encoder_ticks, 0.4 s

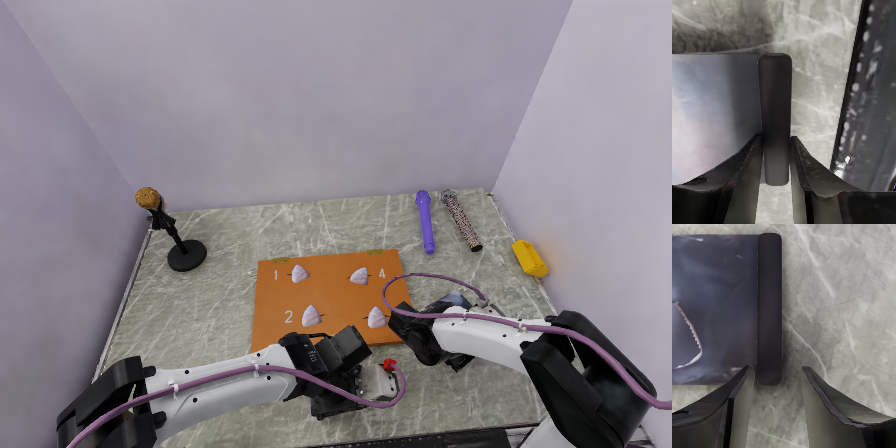R joints 36 97 48 -53 53 104, 250 -263 40, 37 -71 -60, -89 -47 1, 34. L joints -60 93 58 -38 11 22, 134 28 51, -3 -34 -94, -99 -8 6, 20. Camera -52 11 808, 67 0 -75, -3 -100 -3
2461,3150,2598,1441,2647,3231,34,1360,3103,2704,1611,2173,2298,20

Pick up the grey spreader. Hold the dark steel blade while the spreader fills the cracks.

2344,3068,2652,1234,2663,3266,34,1360,3126,2665,1693,2168,2292,0
